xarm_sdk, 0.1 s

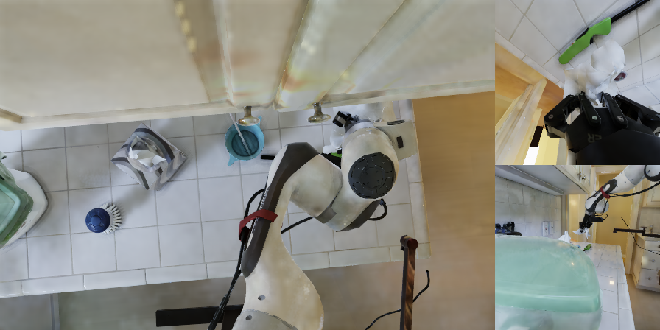R 697 -440 143, 36 -25 -90, 58 82 0, 32. Camera 559 -164 1058, 7 -1 -100, -7 -100 1
arm.set_servo_cartesian([697.1, -440.0, 143.3, 179.9, 25.8, 144.5])
arm.set_gripper_position(314)

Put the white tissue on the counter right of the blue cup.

arm.set_servo_cartesian([733.4, -475.4, 131.4, 179.0, 25.8, 142.8])
arm.set_gripper_position(2)
